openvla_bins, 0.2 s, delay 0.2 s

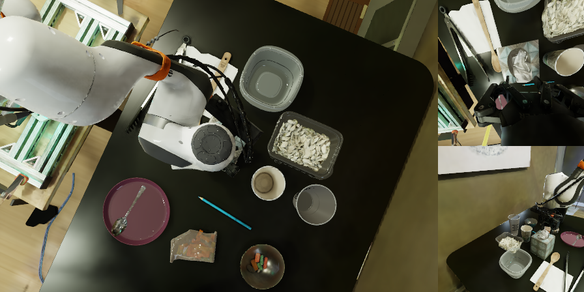R -14 23 1059, 0 7 100, 76 64 -5, 70. Camera 1216, 0 -8 -100

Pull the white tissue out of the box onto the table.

128 128 131 128 128 128 201
